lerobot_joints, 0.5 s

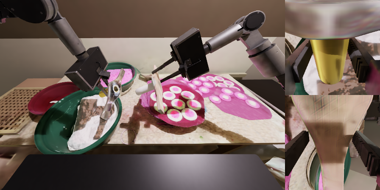R joints -3 60 36 -85 116 79 -118, 471 -66 316, -4 82 -57, 6 58 82, 49. L joints -46 71 13 -92 -133 80 28, 462 159 238, 9 -21 -97, -99 10 -11, 34. Torso joints 519. Base. Head 0 45. Camera 143 -1 537, 70 0 -71, 0 -100 0
{"right_j1.pos": -3.0, "right_j2.pos": 60.2, "right_j3.pos": 36.2, "right_j4.pos": -85.2, "right_j5.pos": 115.9, "right_j6.pos": 78.7, "right_j7.pos": -117.8, "right_grip.pos": 54, "left_j1.pos": -46.1, "left_j2.pos": 70.8, "left_j3.pos": 12.8, "left_j4.pos": -92.2, "left_j5.pos": -132.8, "left_j6.pos": 80.0, "left_j7.pos": 27.5, "left_grip.pos": 37, "t1.pos": 519.2, "forward.pos": 0.0, "left.pos": 0.0, "turn_left.pos": 0.0, "pan.pos": 0.0, "tilt.pos": 44.9}

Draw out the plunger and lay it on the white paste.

{"right_j1.pos": -3.0, "right_j2.pos": 60.2, "right_j3.pos": 36.2, "right_j4.pos": -85.2, "right_j5.pos": 115.9, "right_j6.pos": 78.7, "right_j7.pos": -117.8, "right_grip.pos": 10, "left_j1.pos": -47.7, "left_j2.pos": 55.4, "left_j3.pos": 15.0, "left_j4.pos": -94.5, "left_j5.pos": -124.1, "left_j6.pos": 88.1, "left_j7.pos": 51.2, "left_grip.pos": 0, "t1.pos": 519.2, "forward.pos": 0.0, "left.pos": 0.0, "turn_left.pos": 0.0, "pan.pos": 0.0, "tilt.pos": 44.9}
